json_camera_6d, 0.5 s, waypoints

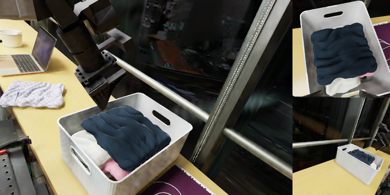R -134 4 503, 28 63 72, 55 51 -66, 72. Camera 551, 21 -85 -48
{"arm": {"position": [-0.134, 0.004, 0.503], "rotation": [0.787, -0.582, 0.205, 0.549, 0.509, -0.663], "gripper": 0.072}}

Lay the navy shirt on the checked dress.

{"arm": {"position": [-0.120, 0.021, 0.535], "rotation": [0.752, -0.620, 0.223, 0.597, 0.500, -0.627], "gripper": 0.073}}
